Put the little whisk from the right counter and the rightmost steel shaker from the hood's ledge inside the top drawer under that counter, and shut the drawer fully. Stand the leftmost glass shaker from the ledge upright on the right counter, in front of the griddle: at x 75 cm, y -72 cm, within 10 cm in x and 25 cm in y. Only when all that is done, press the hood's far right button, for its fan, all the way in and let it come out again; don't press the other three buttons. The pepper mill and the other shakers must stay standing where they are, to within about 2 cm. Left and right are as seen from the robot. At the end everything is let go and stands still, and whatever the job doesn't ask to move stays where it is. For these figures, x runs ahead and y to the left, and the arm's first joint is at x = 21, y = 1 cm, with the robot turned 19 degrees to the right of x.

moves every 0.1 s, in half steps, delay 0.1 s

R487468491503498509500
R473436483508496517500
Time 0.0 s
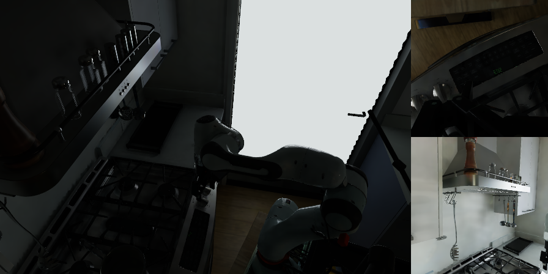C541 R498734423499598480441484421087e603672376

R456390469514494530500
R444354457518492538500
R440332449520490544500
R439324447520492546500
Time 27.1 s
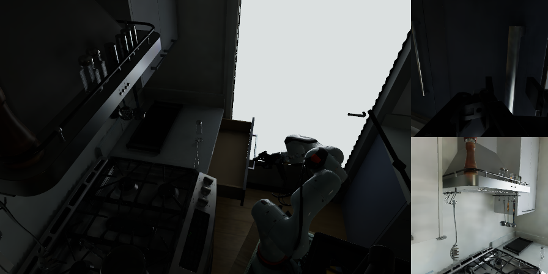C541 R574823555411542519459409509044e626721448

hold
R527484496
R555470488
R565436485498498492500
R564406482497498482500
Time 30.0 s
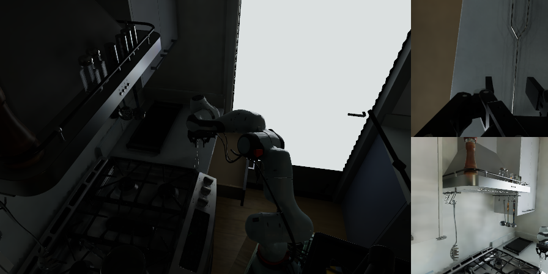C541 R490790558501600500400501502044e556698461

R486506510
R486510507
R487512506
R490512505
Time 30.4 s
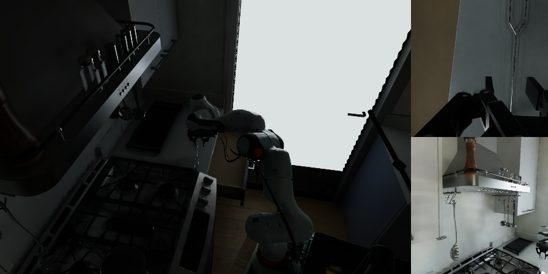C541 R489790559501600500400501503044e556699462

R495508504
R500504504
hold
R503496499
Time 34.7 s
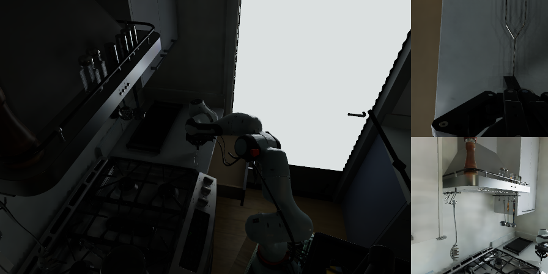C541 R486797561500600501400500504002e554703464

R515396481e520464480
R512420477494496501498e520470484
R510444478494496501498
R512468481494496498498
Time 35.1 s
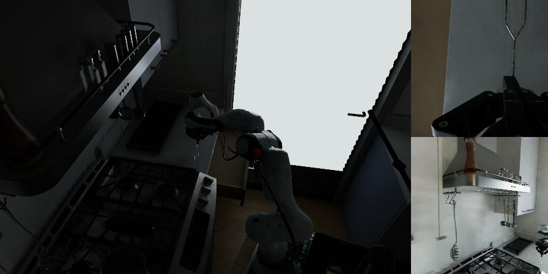C541 R487786561500600502400500505002e555700462

R512478481494496498498
R509480482494496498498
R508480484496496500498
R507480485
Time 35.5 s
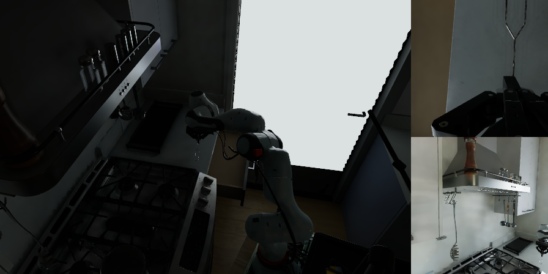C541 R488785560500600501400500505002e555699462

R508482491
R507488493
R503496495
R500502496
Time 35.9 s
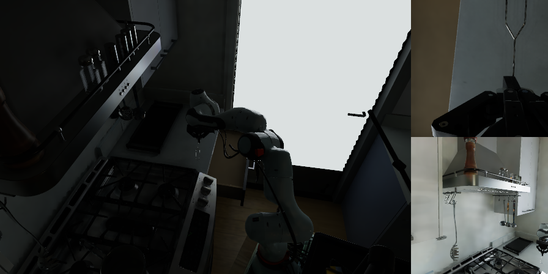C541 R489782559500600500400500504002e556698461

R499504494
R499506494
R499504497
hold
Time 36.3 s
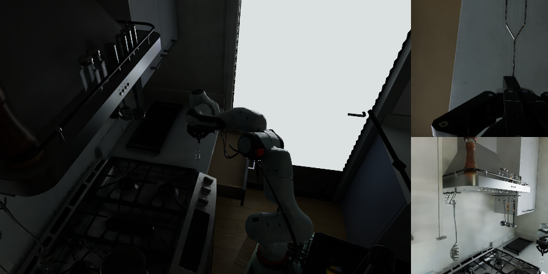C541 R489783559501600500400501503002e556698461

hold
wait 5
R534498498
R572494496
R624490499
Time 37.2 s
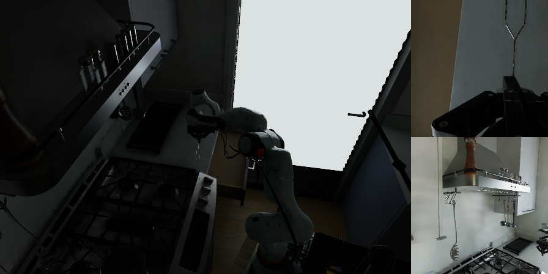C541 R490783559500600500400500503002e558697461

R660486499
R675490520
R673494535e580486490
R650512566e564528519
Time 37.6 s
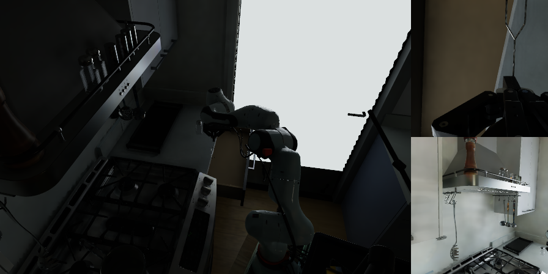C541 R514781562501600500400501505002e568692458

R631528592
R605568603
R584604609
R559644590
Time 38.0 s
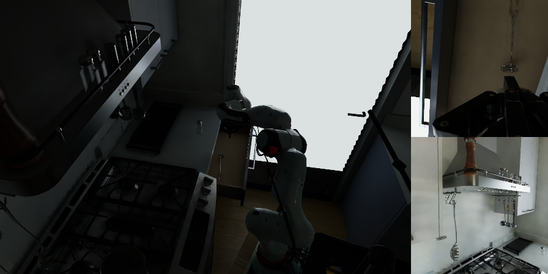C541 R537784571501600501400500504000e576695459

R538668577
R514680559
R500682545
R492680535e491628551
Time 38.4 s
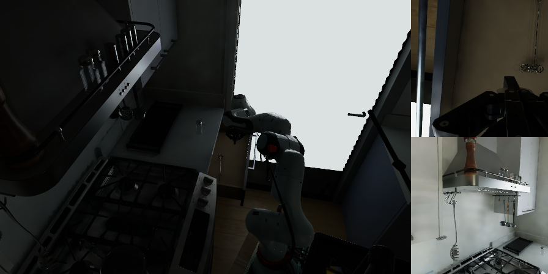C541 R544806578499600499400499504000e579708467

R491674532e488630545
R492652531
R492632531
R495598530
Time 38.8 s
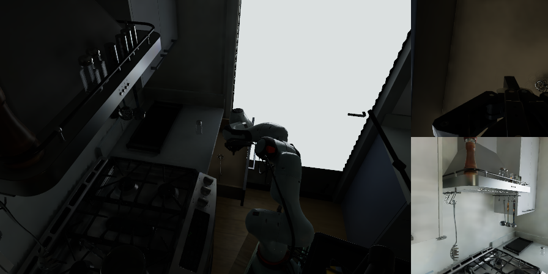C541 R544830578499600498400499501000e579721472

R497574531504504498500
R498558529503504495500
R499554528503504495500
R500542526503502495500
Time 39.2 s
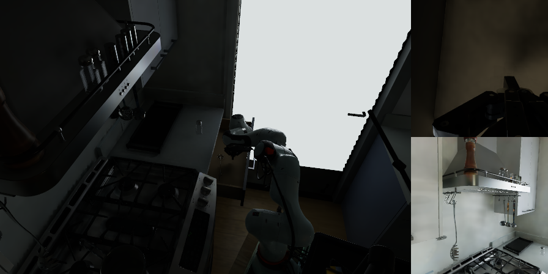C541 R543840579498600498400498502000e579729474

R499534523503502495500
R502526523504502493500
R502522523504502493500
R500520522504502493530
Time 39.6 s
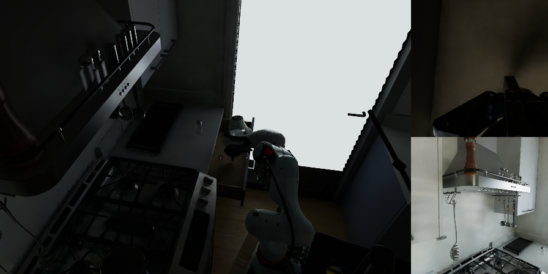C541 R543842580498600498400498502000e578731475

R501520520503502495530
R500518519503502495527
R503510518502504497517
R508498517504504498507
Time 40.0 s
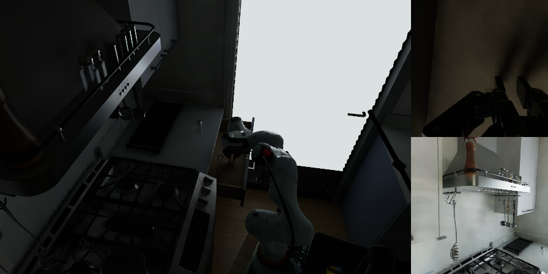C541 R542845580500600499400500501026e576734475

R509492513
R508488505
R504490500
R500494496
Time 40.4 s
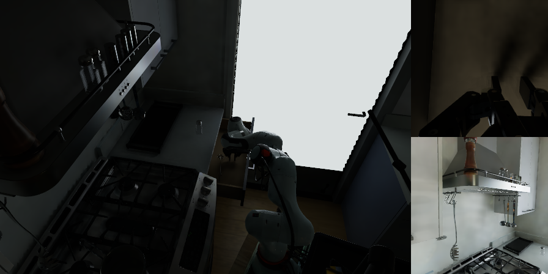C541 R543845583500600501400500503030e575736475

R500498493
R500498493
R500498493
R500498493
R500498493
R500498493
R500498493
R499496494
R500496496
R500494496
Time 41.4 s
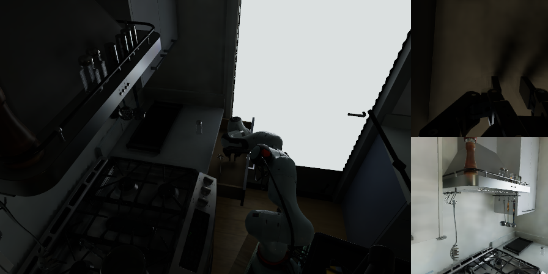C541 R543845583500600500400500503030e575735475

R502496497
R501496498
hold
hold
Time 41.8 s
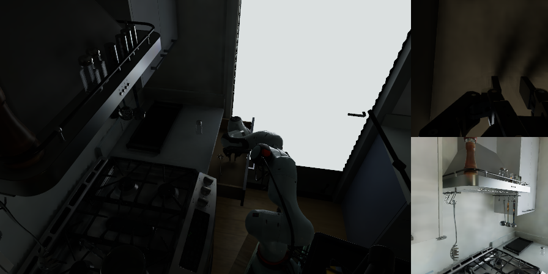C541 R544844582501600500400501503030e576735475

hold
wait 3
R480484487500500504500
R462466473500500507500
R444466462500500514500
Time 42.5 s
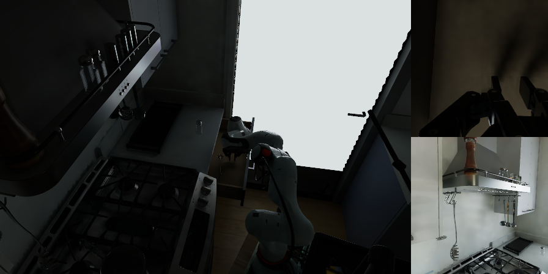C541 R542843581500600500400500503030e576733475

R437470454500500522500
R431484448500500529500
R432496447500500533500
R432504447502500534500
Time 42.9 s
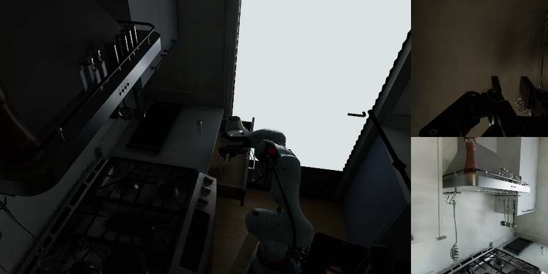C541 R532839576490599500401490502030e580728474

R433506450501500536500
R452504464500500526500
R472500480501498517500
R487500494502498508500
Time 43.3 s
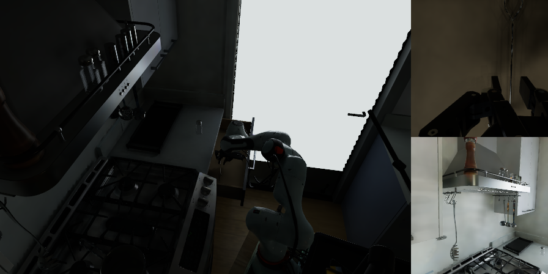C541 R523840569476597500403476503030e586726472

R494498501503498507500
R495498504
R498498503
hold
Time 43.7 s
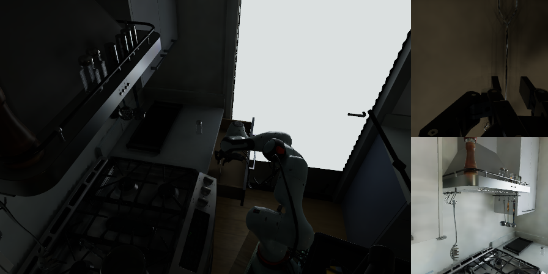C541 R522840569473596500404473503030e587726472

hold
hold
hold
hold
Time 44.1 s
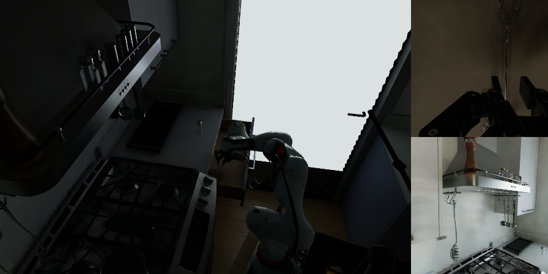C541 R522840569472596500404472502030e588726472

hold
R500508500
R499516497
R498524496499502497500
R498530496
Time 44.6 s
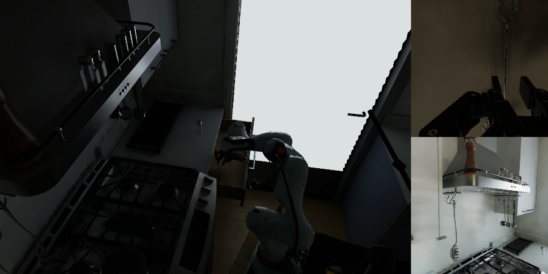C541 R522840568472596500404472502030e588726472

R498526499
R496522502
R497518505501504498470
R496516507501504498470
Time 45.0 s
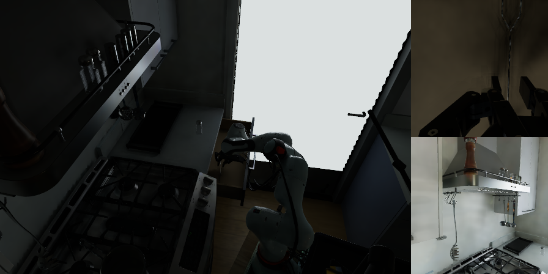C541 R522842567472596500404472502028e588726472

R497514508501504498474
R497514508501504498484
R496512507501504498494
R497512505
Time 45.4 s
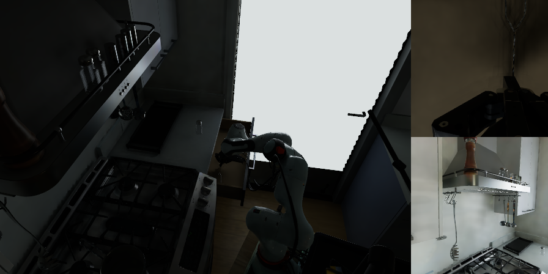C541 R522842567472596500404472502001e588726472

R498512506
R501512506
R502512504
R502512504
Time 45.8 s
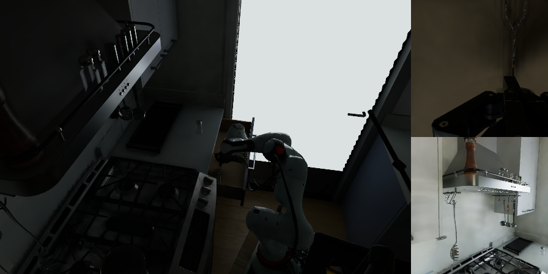C541 R521842567472596501404472503001e587726472

R502512504
R502512504
R513498501
R523484498
R533472497
R542460494
R536460492
R525464487
R513470484
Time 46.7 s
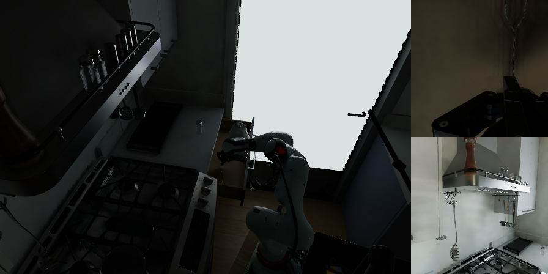C541 R526841569473596502404473505001e589725471

R505474482
R504478483
R506484487
R507492493
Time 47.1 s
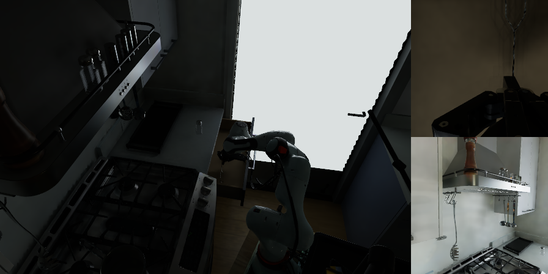C541 R526838567473596502404473504001e590723470

R504498498
hold
R498504503
R498504503
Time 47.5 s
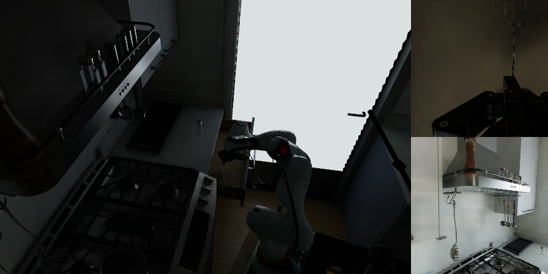C541 R527837566473596501404473504001e591721470

R497504505
R497504505
R497504505
R497504505
R497504505
R497504505
R497504505
R497504505
R497502505
R498502506
R498502506
R500500504
